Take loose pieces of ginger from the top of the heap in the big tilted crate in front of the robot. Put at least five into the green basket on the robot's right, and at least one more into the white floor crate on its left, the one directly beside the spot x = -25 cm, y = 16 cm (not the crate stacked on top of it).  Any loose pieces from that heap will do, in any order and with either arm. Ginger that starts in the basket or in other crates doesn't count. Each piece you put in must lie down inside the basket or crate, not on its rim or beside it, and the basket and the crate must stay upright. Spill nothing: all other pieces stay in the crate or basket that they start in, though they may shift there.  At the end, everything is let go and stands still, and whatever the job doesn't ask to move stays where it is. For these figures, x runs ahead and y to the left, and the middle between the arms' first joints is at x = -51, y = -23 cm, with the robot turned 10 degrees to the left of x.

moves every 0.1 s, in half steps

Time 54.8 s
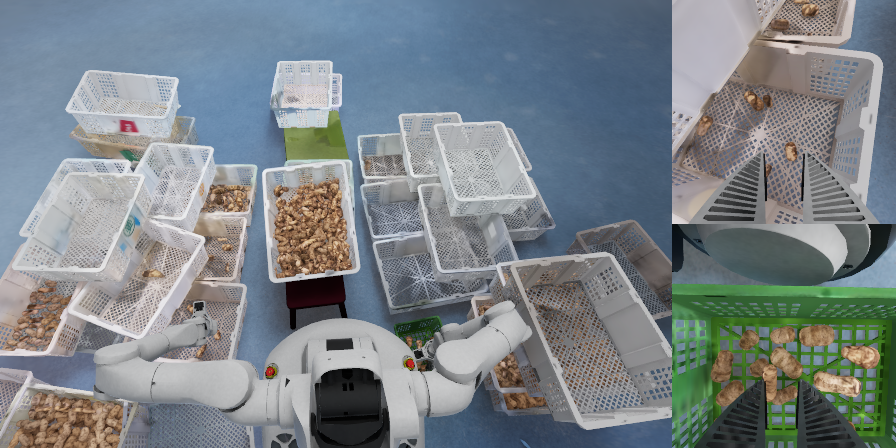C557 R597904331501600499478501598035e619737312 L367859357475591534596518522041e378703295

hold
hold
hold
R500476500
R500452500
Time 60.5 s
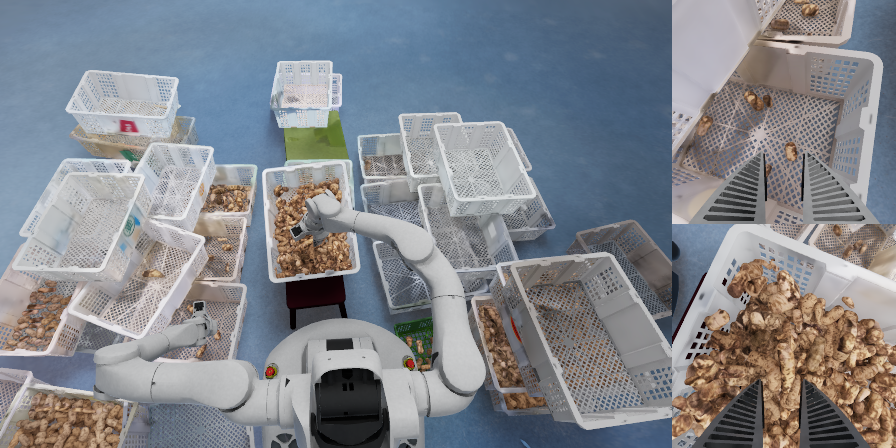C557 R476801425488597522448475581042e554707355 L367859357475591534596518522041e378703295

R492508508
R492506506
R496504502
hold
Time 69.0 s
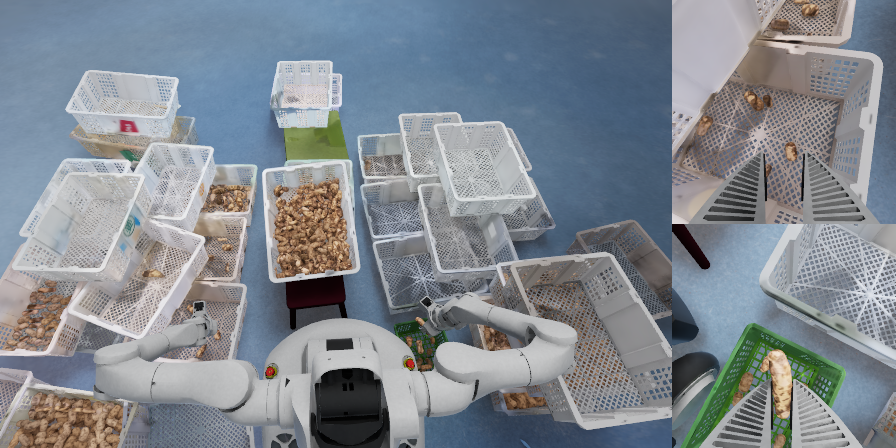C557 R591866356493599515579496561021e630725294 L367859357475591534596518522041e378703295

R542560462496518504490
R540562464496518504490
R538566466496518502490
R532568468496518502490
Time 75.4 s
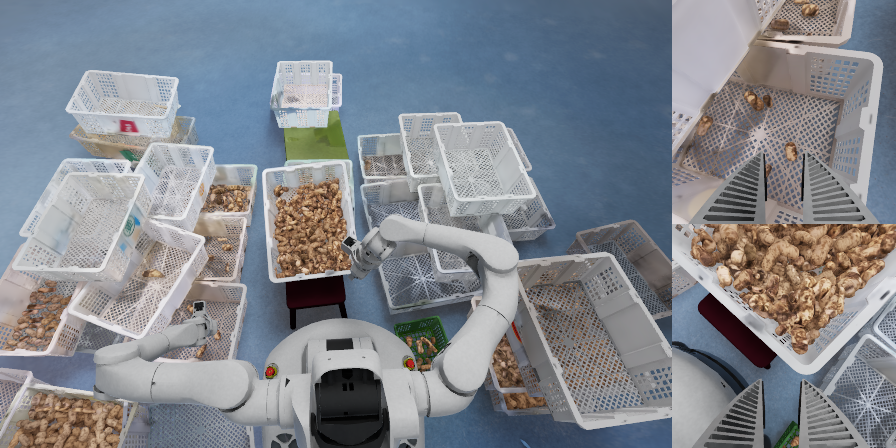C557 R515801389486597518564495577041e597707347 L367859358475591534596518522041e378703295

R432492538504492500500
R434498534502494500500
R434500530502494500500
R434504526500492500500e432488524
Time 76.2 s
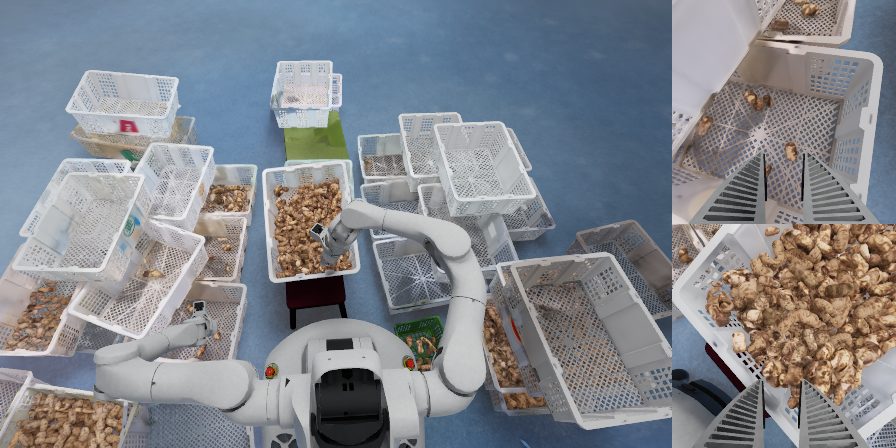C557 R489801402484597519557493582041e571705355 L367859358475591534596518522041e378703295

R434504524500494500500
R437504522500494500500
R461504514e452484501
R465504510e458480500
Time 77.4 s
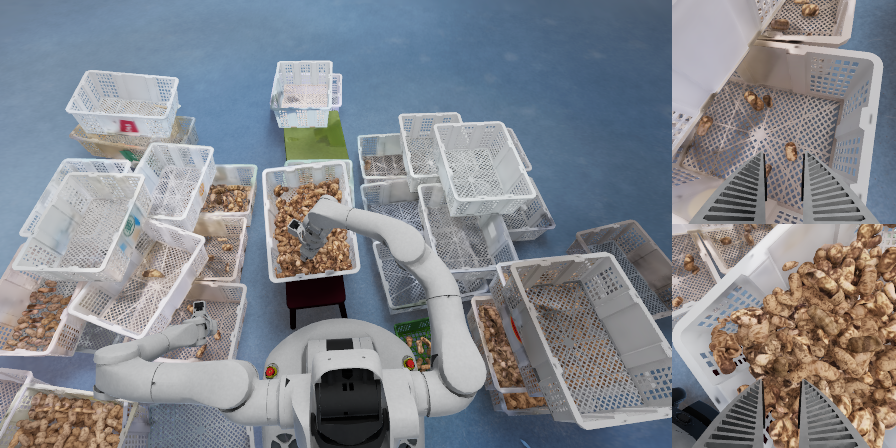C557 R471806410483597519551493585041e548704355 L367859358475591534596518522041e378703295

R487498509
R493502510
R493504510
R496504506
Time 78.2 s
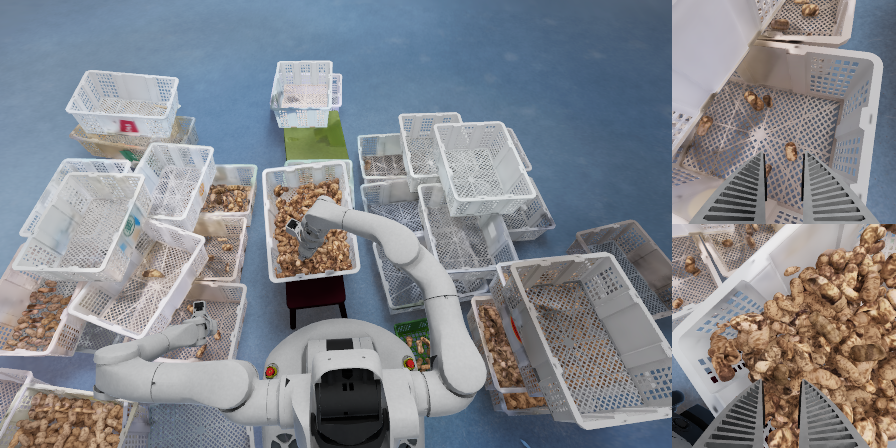C557 R469807411483597519551492586041e546703354 L367859358475591534596518522041e378703295

R498496502
hold
hold
hold
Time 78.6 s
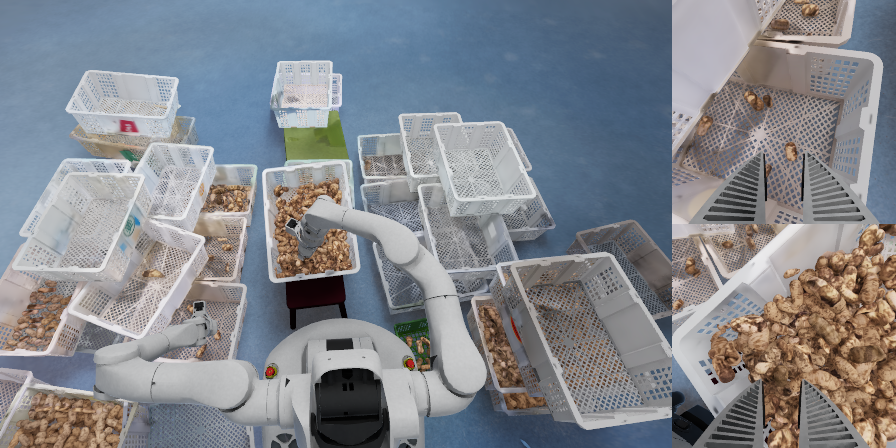C557 R469806412482597519551492586041e545703354 L367859358475591534596518522041e378703295

R498514502
R492528508500498500500
R489538509
R490542505
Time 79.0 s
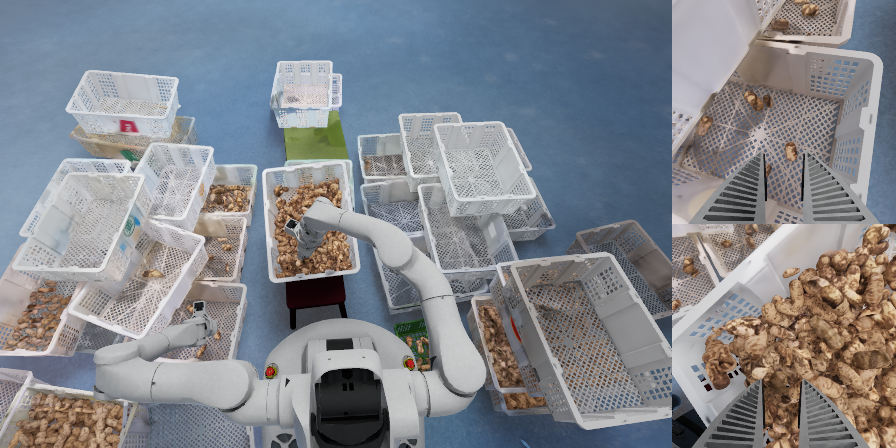C557 R468811413482596519550492586041e542706353 L367859358475591534596518522041e378703295

R492536504
R494530500
R496526500
R498524502
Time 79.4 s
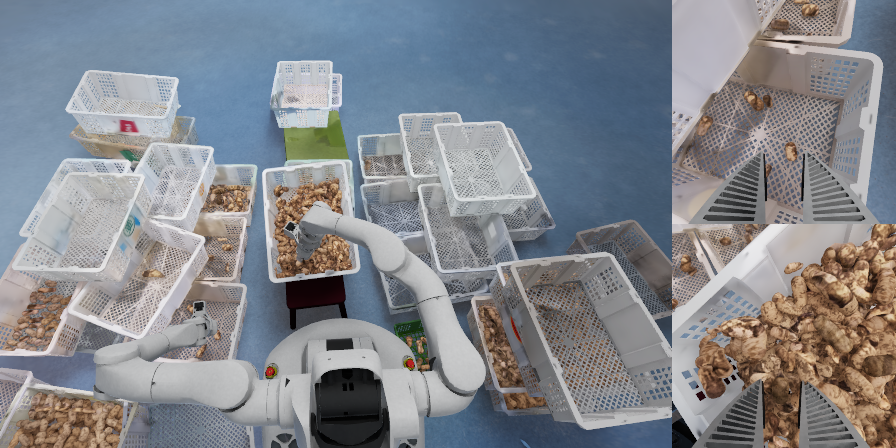C557 R466815414482597519550492586041e540709352 L367859358475591534596518522041e378703295

R500520502
R500518500
R500512500500500498460
R500508498500500498460
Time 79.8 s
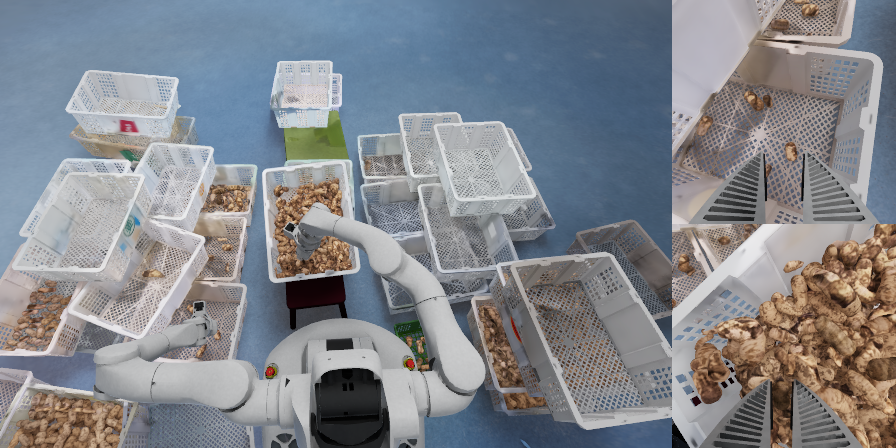C557 R466817415482596519550492586021e538711351 L367859358475591534596518522041e378703295

R502506496500498500478
R506508496500498500481
R504506500500500498481
R502504500500500498481
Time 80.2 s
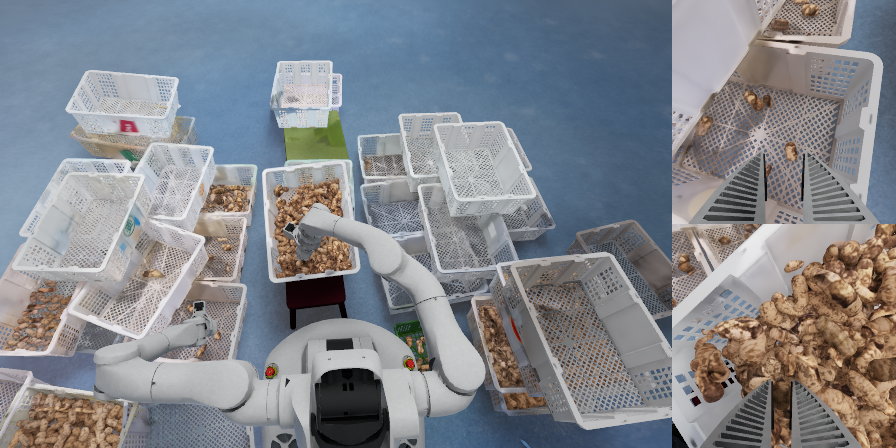C557 R466817415482596519550492586020e538711351 L367859358475591534596518522041e378703295

R502490498
R504474498
R500446500
R500426502
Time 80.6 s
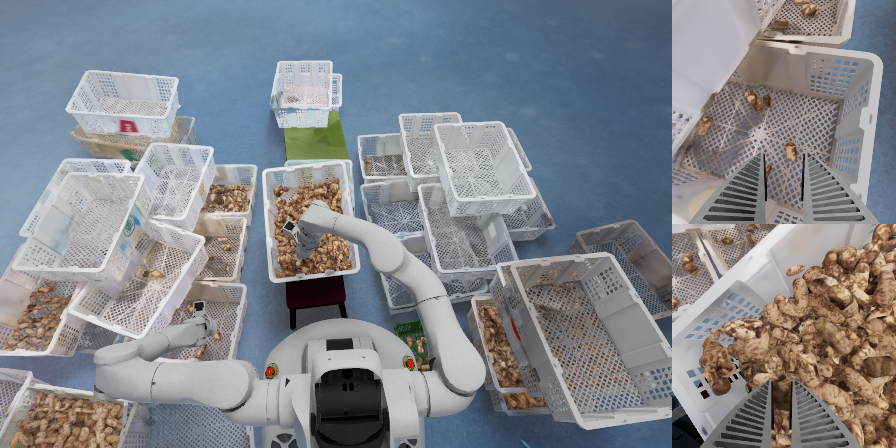C557 R466812414483597518549492587020e539707352 L367859358475591534596518522041e378703295

R502432506
R502448506
R498472502
R498486502
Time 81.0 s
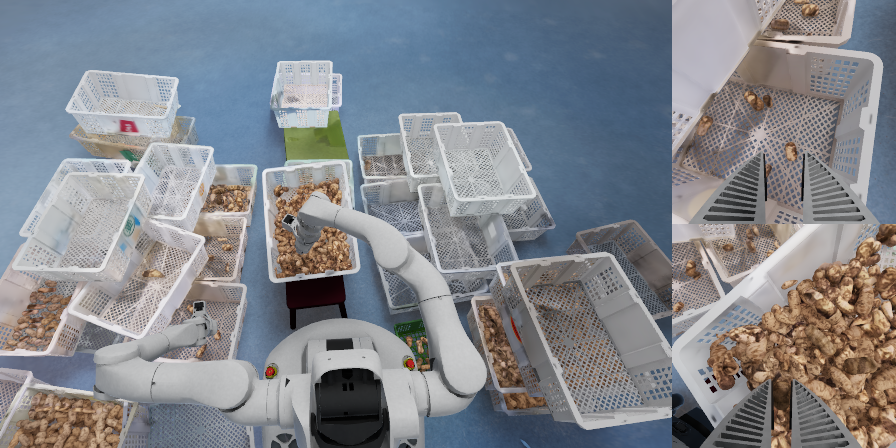C557 R467804414483597519550492586020e540702352 L367859358475591534596518522041e378703295

R498494500
R498496500
R498496500
R496496500
R498496498
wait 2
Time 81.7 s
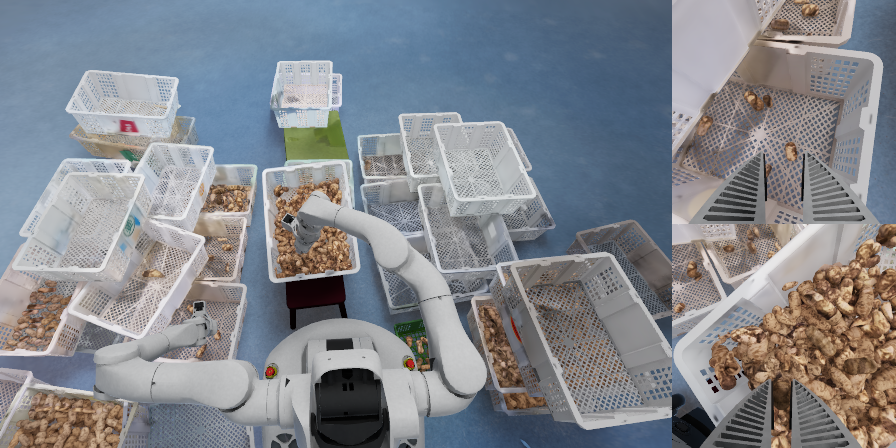C557 R466803414482597519550492586020e540702353 L367859358475591534596518522041e378703295

hold
hold
R519498489500498500490
R537494478500496500490
R554490475500494500490
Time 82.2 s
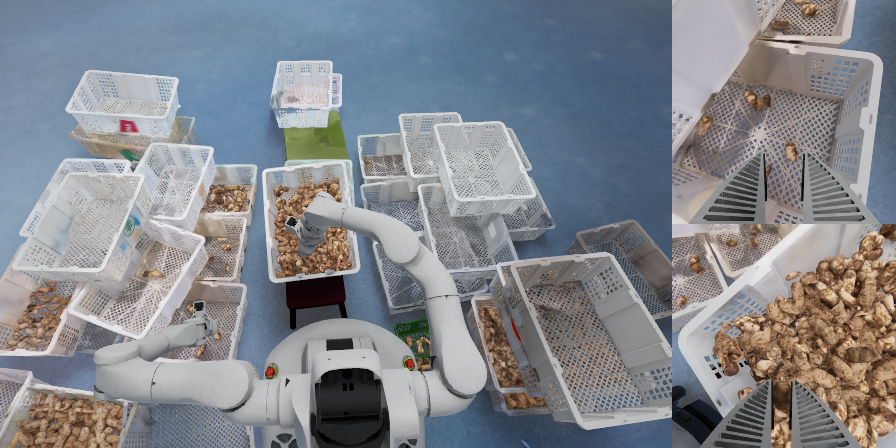C557 R471803410483597518547492588020e547699354 L367859358475591534596518522041e378703295

R560488473500492500490
R560486469500492500490
R560486469500492500490
R560488469500494502490
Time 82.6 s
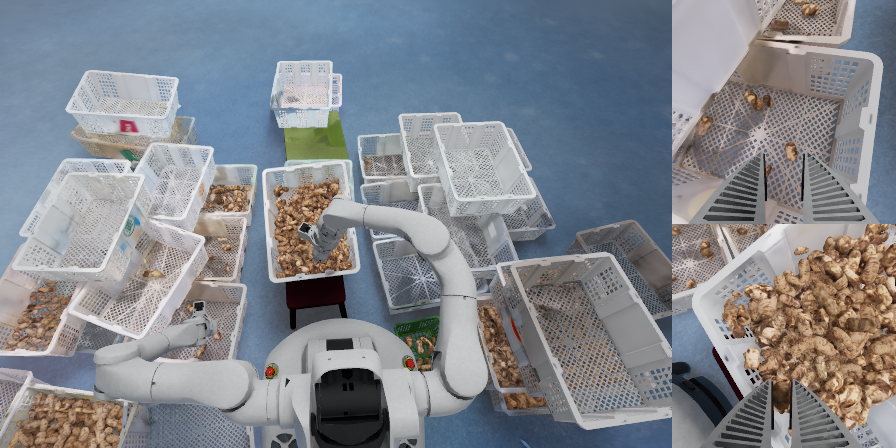C557 R483801403482597516542492591020e563694356 L367859358475591534596518522041e378703295

R562492472500494500490
R564494470498492500490
R564494470500492500490
R564498468500494500490
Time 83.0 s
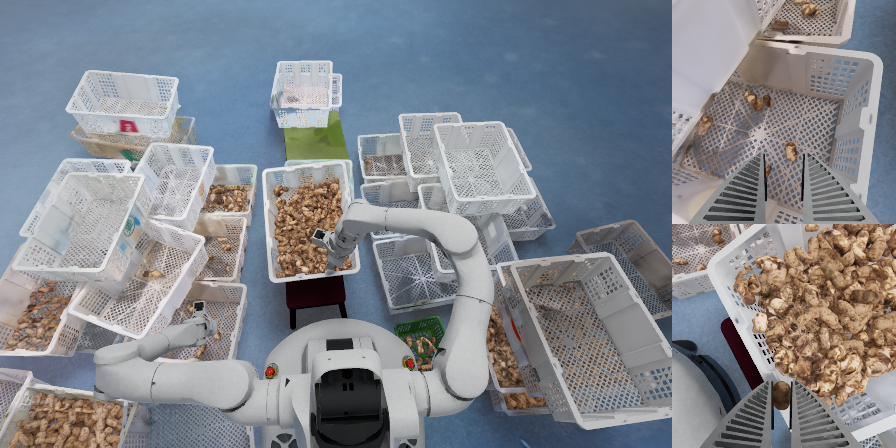C557 R495800396482597514537494593020e577691354 L367859358475591534596518522041e378703295

R562498472500492500490
R562498472500492500490
R562500468498492500490
R562500466500492500490
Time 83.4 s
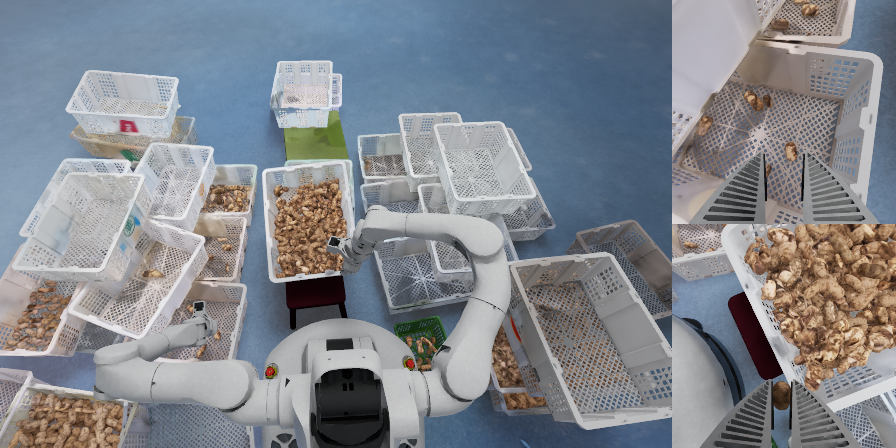C557 R508800389482597513531493595020e590690350 L367859358475591534596518522041e378703295

R562500466500494500490
R560502465498494500490
R560506465498492500490
R560512465498492500490
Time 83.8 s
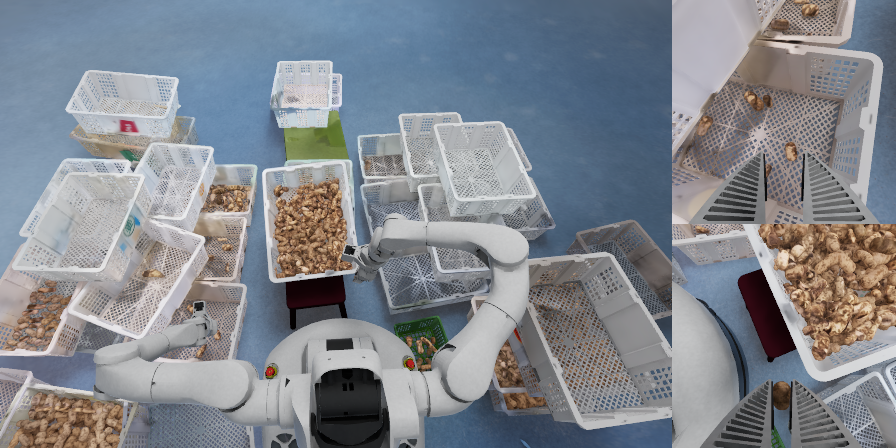C557 R520801382481598511526494596020e602690343 L367859358475591534596518522041e378703295

R560518463498492500490
R558524465498492500490
R554528467498492500490
R548534469500492500490
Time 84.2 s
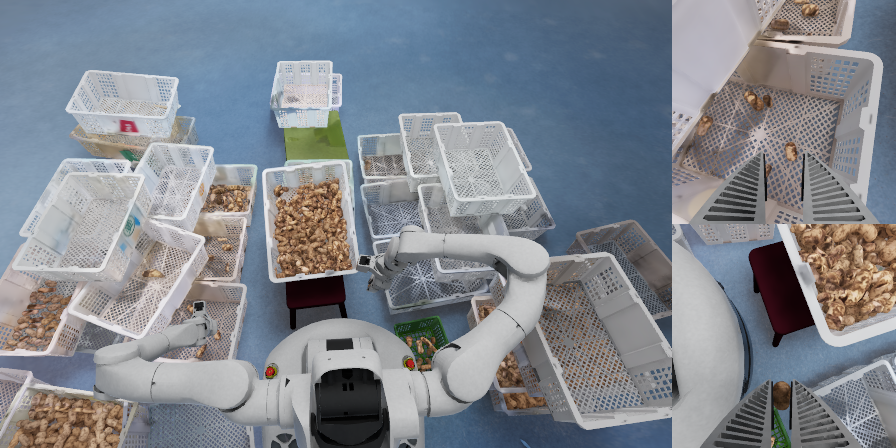C557 R532806376482598509520495598020e612693336 L367859358475591534596518522041e378703295

R544538468500492500490
R542544468498490500490
R540548472498490502490
R534550474498492502490e530536464
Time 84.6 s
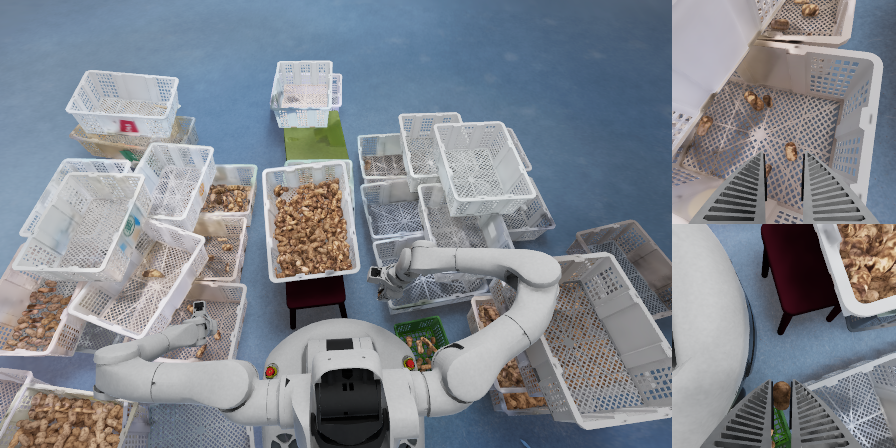C557 R541815371483598508513494599020e618697328 L367859358475591534596518522041e378703295

R532552472498494502490e526538465
R534560464496492500490
R536560464496492500490
R534558468496492500490
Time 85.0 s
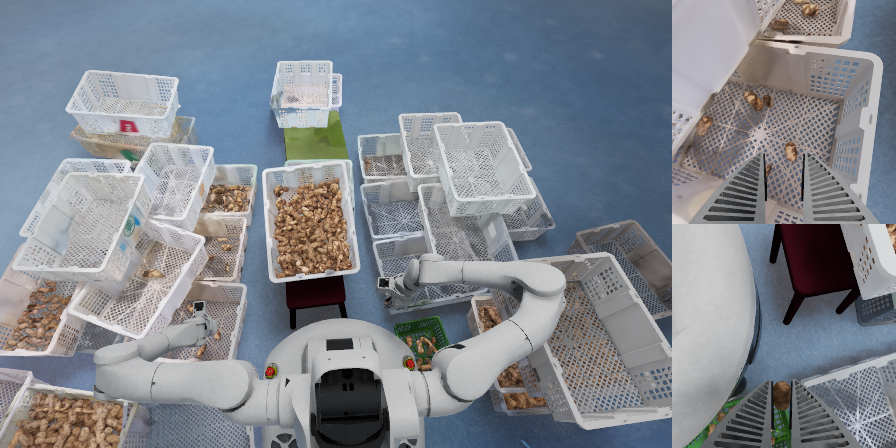C557 R549826366483598506508495600020e623702322 L367859358475591534596518522041e378703295

R534556470496492500490
R536558472498492500490
R536558470498492500490e516524467
R536558470496492502490
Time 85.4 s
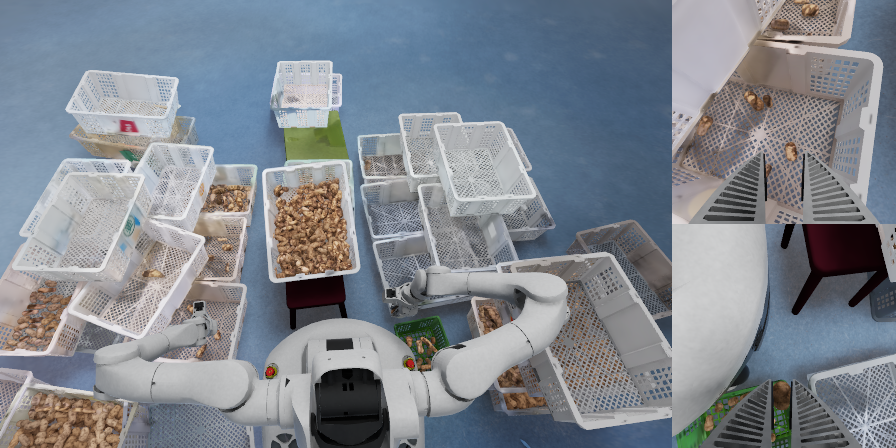C557 R556836362483598505502495600020e625706317 L367859358475591534596518522041e378703295

R540560466496494500490
R540560468496494500490
R538558470496492500490
R538560468496492500490
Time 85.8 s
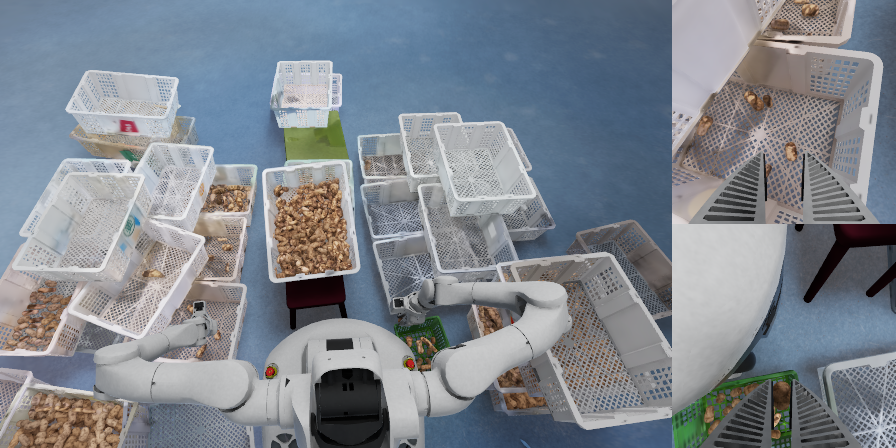C557 R564848358483599503497497600020e627709313 L367859358475591534596518522041e378703295

R538560466498492500490
R540560466498490500490
R540558470498492500490e498510500
R540560468496492498490e498512504
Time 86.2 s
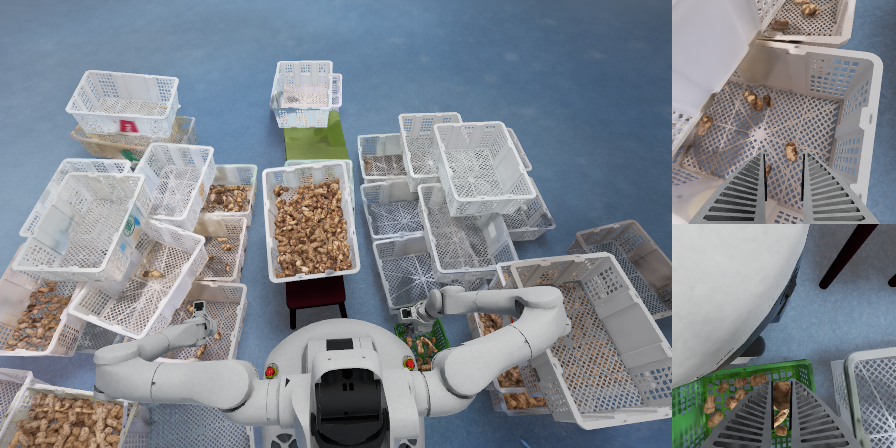C557 R572859352484599501491498600020e628711311 L367859358475591534596518522041e378703295

R538558472498490498490
R540560468498490500490
R540560464496492500490
R538562466496492498490
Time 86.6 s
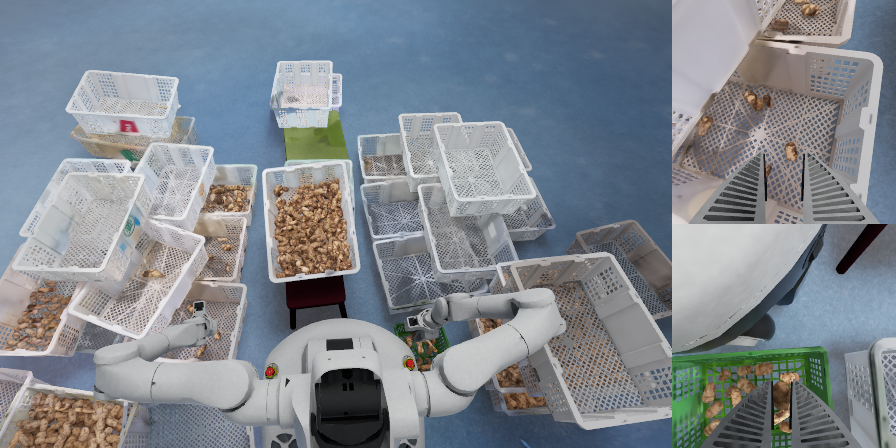C557 R580870349484599499486499599020e627715312 L367859358475591534596518522041e378703295

R536564466496490498490
R532566470498488500490
R528568472498490500490
R522572471496494500490
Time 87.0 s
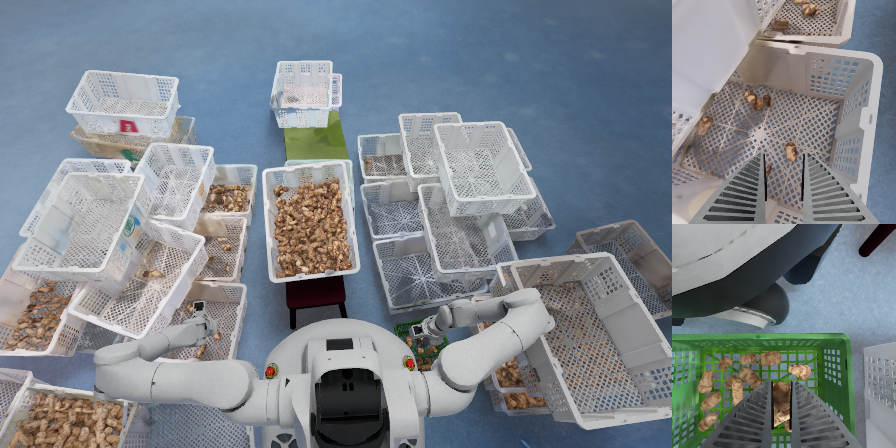C557 R586882346485599498480499598020e624721314 L367859358475591534596518522041e378703295

R518574473
R512576473
R508574474e478560499
R501550478e486544493
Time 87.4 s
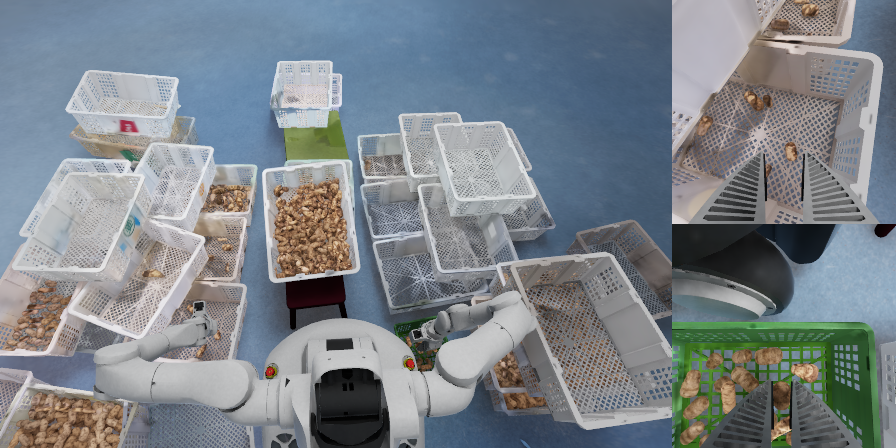C557 R588895345485599498480499598020e620731316 L367859358475591534596518522041e378703295

R506544470
R501544480
R499542484
R497534486
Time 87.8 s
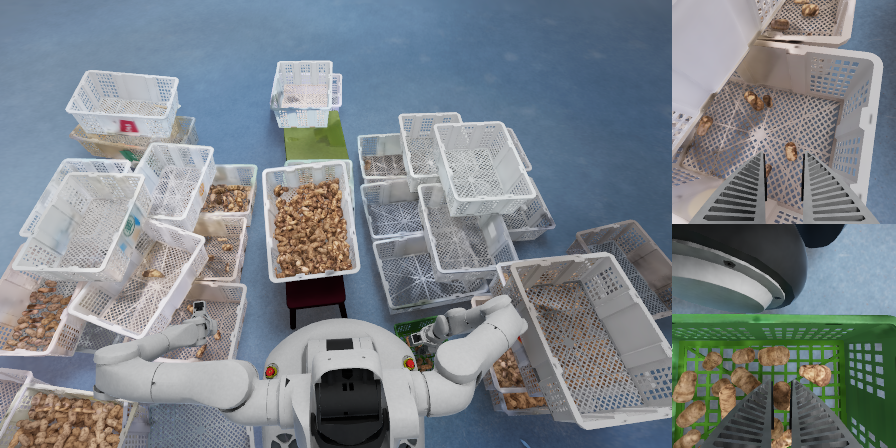C557 R588902344486599497479500598020e617737316 L367859358475591534596518522041e378703295

R499528488
R499524490
R497520488
R497516490
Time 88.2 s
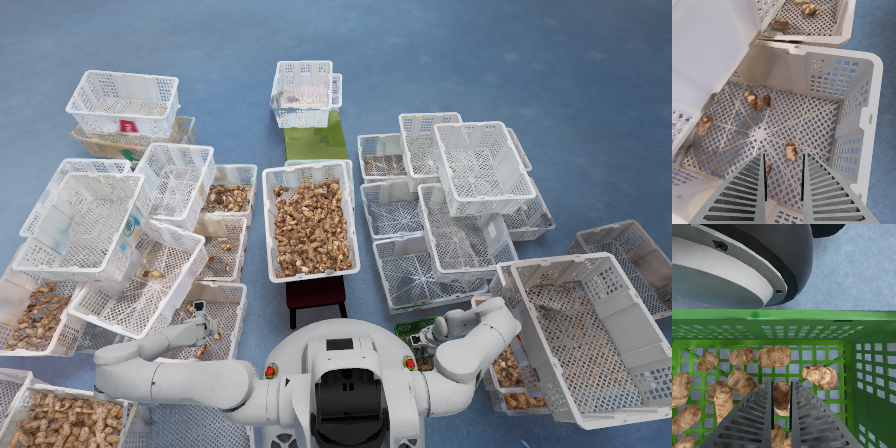C557 R588906343486599497479500598020e615741316 L367859358475591534596518522041e378703295

R497514490
R498514492
R498516492
R498514492
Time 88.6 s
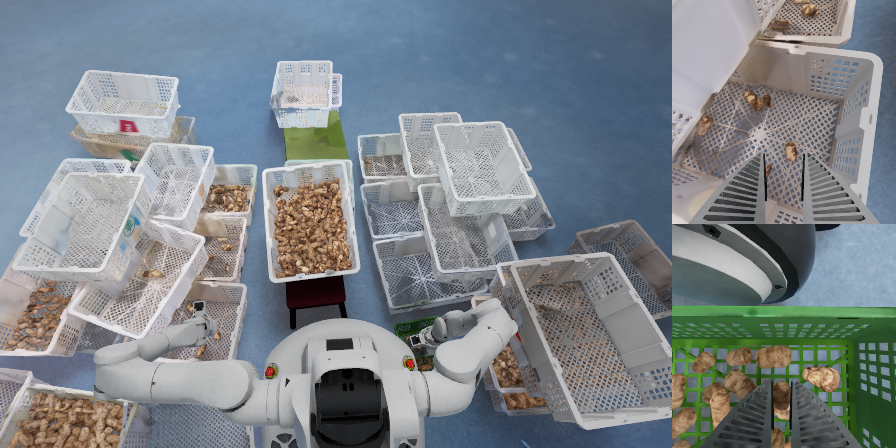C557 R588908343486599497479500598020e613743316 L367859358475591534596518522042e378703295

R497508490500500500517
R496504492500500500517
R498502492498500500516
R500502492
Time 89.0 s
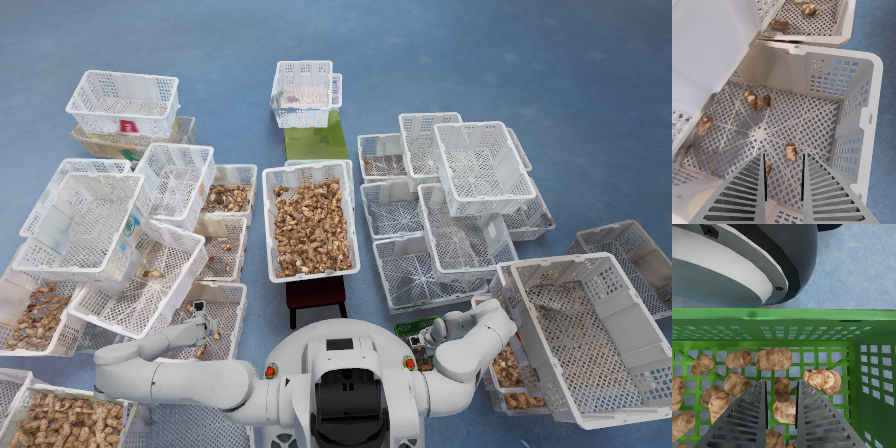C557 R588909343486599497479500598034e613744316 L367859358475591534596518522042e378703295

R500502492
R500502494
R500502494
hold
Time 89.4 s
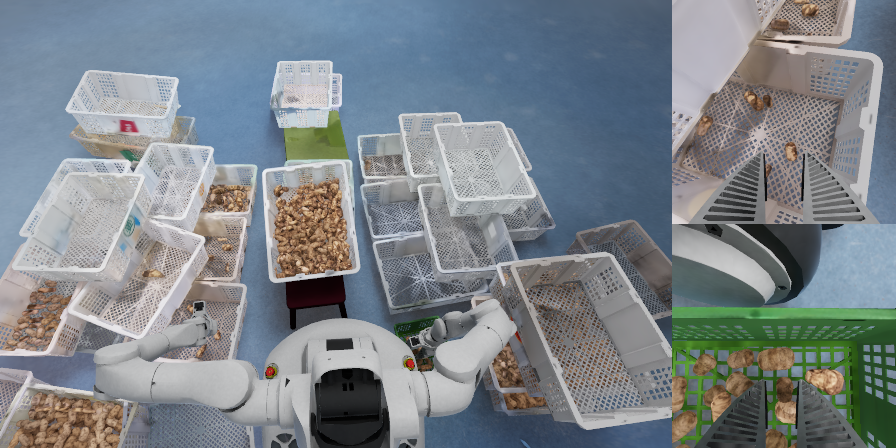C557 R588909342486599496479500598035e613743316 L367859358475591534596518522042e378703295

hold
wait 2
R500482500
R500464500
R504438508
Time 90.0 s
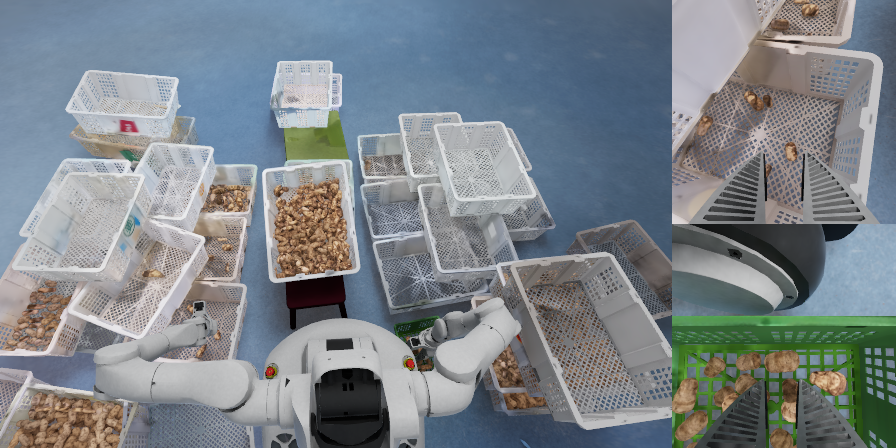C557 R587905340485599495479502598035e616739316 L367859358475591534596518522042e378703295

R503422512
R503408518
R503400520
R501398522e545434453
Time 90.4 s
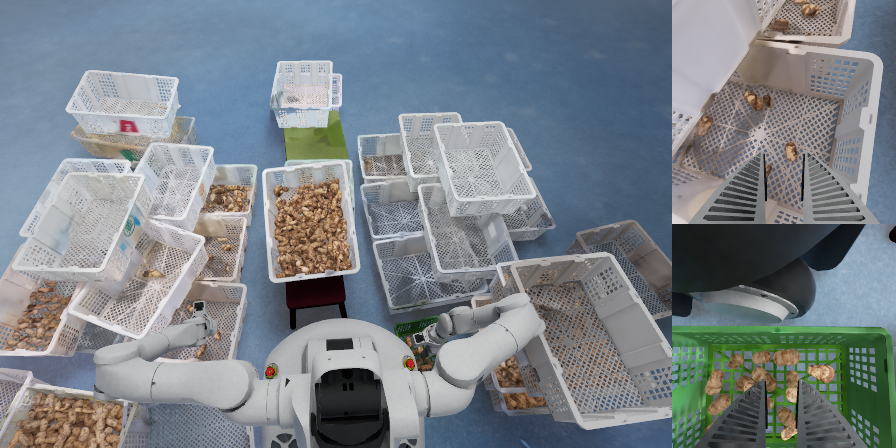C557 R588888339486599494478503598035e624726312 L367859358475591534596518522042e378703295

R499398524e539442444
R503414518
R501428520
R501458520
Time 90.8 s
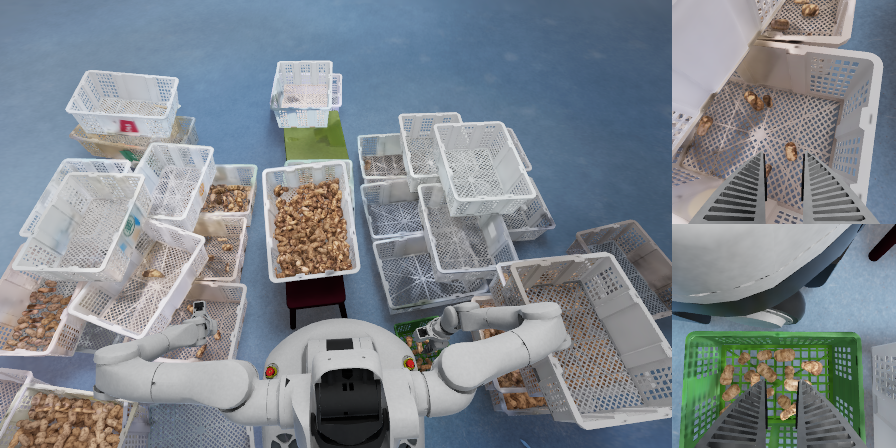C557 R588873341485599495479502598035e629718304 L367859358475591534596518522042e378703295

R501482516
R502496508
R502498504
R502498504
R502498504
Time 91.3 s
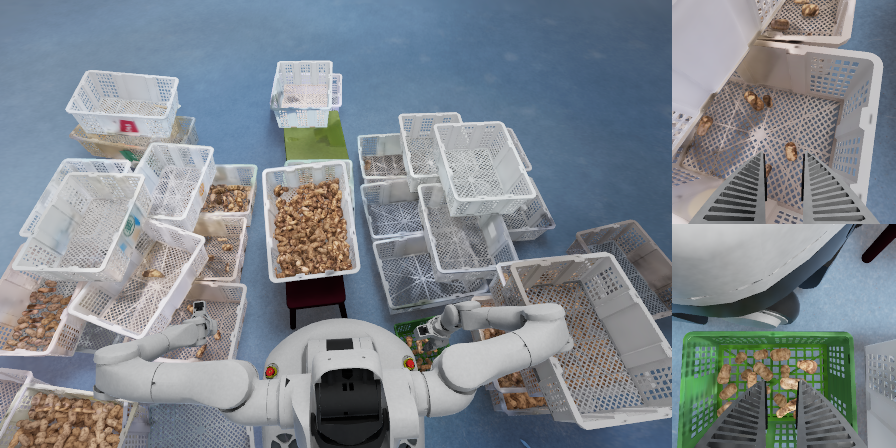C557 R588871342485599496479501598035e629717303 L367859358475591534596518522042e378703295

hold
hold
hold
hold
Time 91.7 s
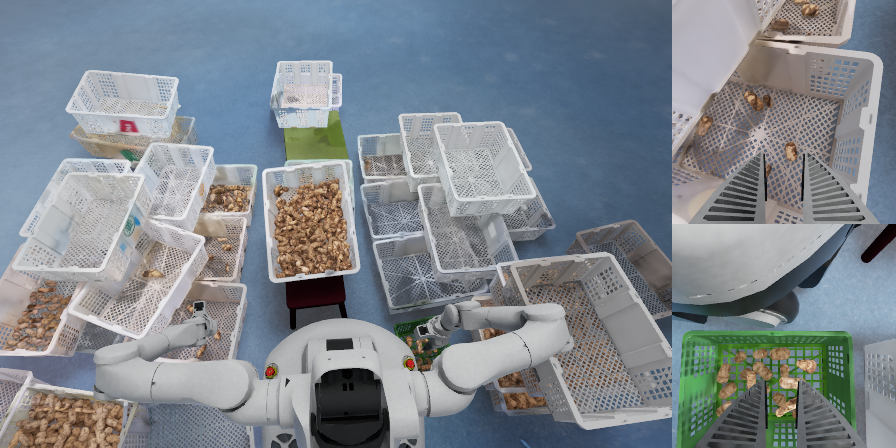C557 R588871342486599496479501598035e629717302 L367859358475591534596518522042e378703295

hold
hold
hold
hold
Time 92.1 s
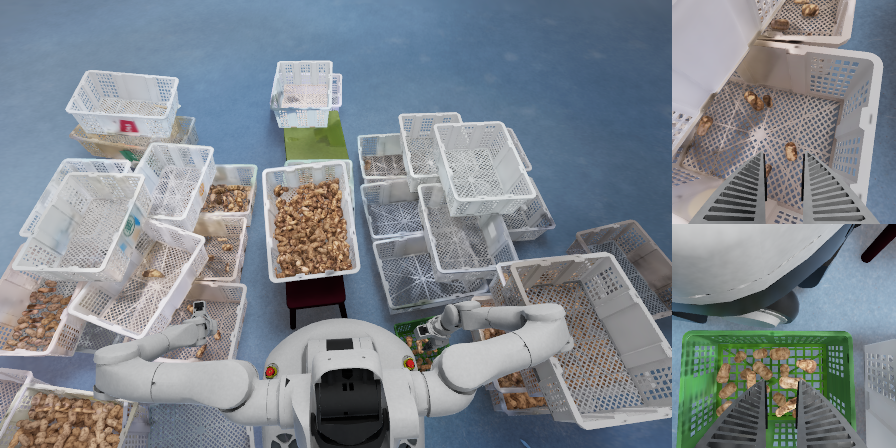C557 R588871342486599496479501598035e629717302 L367859358475591534596518522042e378703295

hold
hold
hold
hold
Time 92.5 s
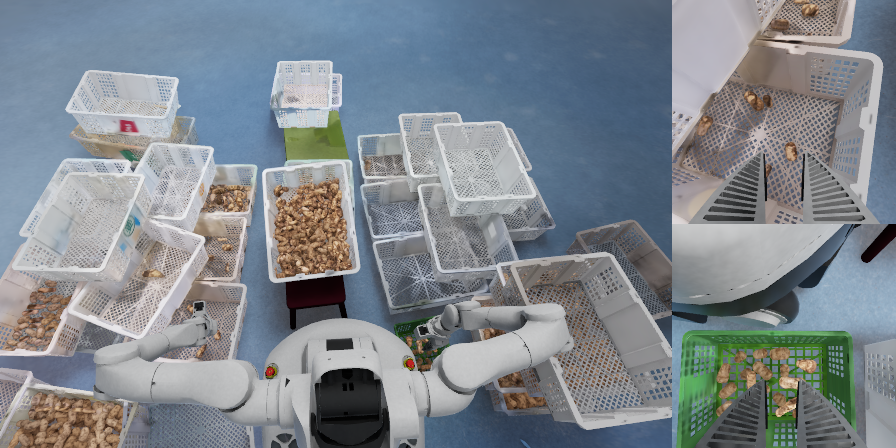C557 R588871342486599496479501598035e629717302 L367859358475591534596518522042e378703295

done
